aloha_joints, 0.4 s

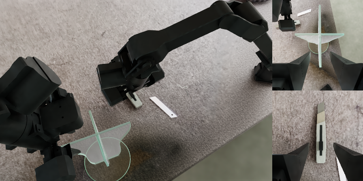R joints 27 134 114 -66 18 73, 161 -4 40, 31 -1 -95, 5 -100 2, 55. L joints -19 65 69 -71 8 16, 16 207 209, -7 -42 -91, -99 15 0, 44. Camera -185 172 664, 46 -26 -85, -49 -87 0
[-0.331, 1.131, 1.209, -1.237, 0.138, 0.287, 0.51, 0.467, 2.340, 1.988, -1.148, 0.307, 1.272, 0.64]

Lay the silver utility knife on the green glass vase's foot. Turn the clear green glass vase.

[-0.337, 1.132, 1.173, -1.198, 0.136, 0.282, 0.35, 0.466, 2.343, 1.962, -1.118, 0.307, 1.270, 0.54]
